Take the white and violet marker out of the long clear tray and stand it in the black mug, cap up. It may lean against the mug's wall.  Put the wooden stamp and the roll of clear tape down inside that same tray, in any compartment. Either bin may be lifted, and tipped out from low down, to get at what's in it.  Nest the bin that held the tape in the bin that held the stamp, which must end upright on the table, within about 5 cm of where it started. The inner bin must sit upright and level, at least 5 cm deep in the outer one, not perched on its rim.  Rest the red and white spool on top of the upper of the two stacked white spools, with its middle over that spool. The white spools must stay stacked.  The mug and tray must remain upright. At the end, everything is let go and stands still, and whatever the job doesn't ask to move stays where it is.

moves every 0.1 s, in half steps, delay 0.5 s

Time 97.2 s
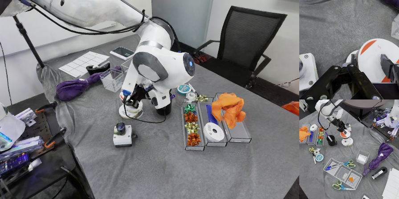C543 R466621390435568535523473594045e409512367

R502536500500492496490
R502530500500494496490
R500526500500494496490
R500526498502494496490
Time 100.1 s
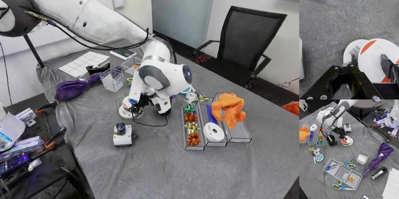C543 R467636394433568529516474595045e414522371

hold
hold
hold
hold
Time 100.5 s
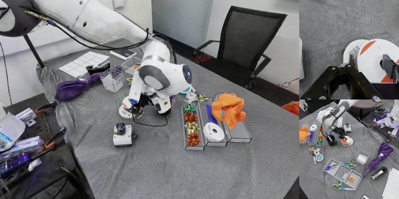C543 R467636393433568529516474595051e414521371

hold
R498490498
R498482496
R496456490
R494432484
R494400486
R496376488
R496364494
R496360498
R494400500
R492440500498504504500
R490476500496506504500
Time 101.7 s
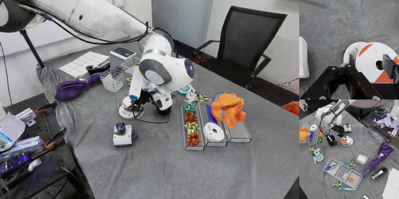C543 R468626392433569529515474595051e412517370

R488496498496506506500
R488500498496506506500
R488500498498504506500
R490498500
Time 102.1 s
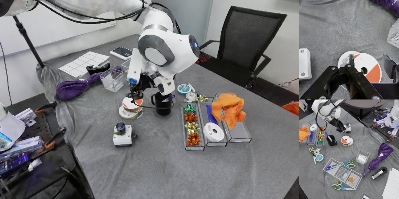C543 R469609391434569529513472595051e409510369

R492498500
R496498500
hold
R500496502
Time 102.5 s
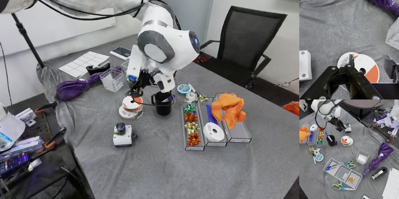C543 R469609391434569529514474595051e408509369

R500496502
hold
hold
hold
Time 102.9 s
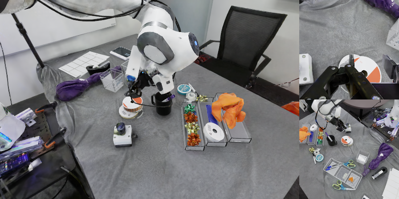C543 R468609391433568529516474595051e408509369

hold
hold
hold
hold
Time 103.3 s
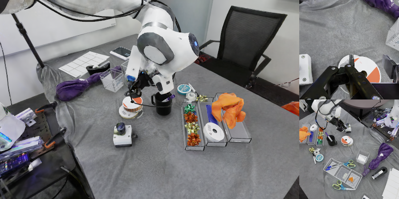C543 R468609391433568530516474595051e408509368

hold
hold
hold
hold
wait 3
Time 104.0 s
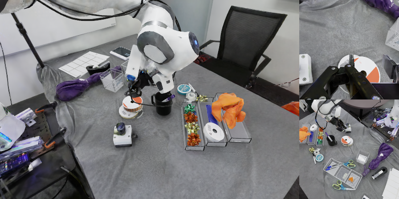C543 R468608391433568530516474595051e408509368

hold
hold
hold
hold
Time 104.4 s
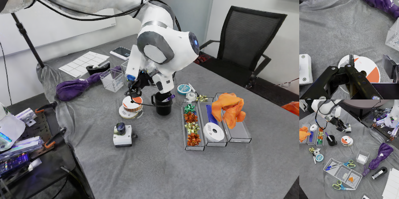C543 R468608391433568530516474595051e408509368

hold
hold
hold
hold
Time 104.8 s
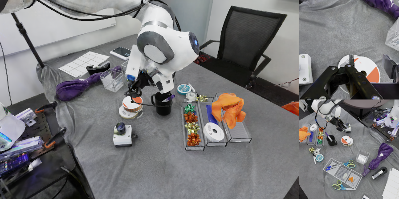C543 R468608391433568530516474595051e408509368

done
